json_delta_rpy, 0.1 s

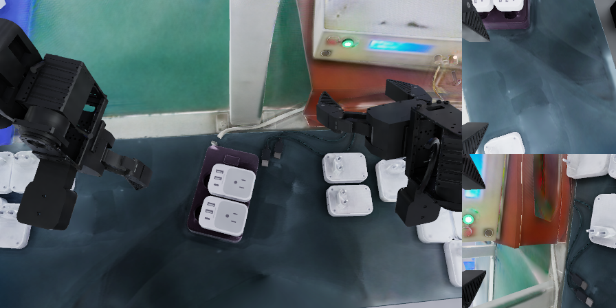R 467 -208 197, 75 13 -65, -18 98 0, 102. L 341 200 152, 0 0 -100, 26 97 0, 102. Camera 168 3 757, 32 -1 -95, -3 -100 0

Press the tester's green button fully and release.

{"right": {"position": {"x": 4.5, "y": -0.6, "z": -0.2}, "grip": 0.57}}
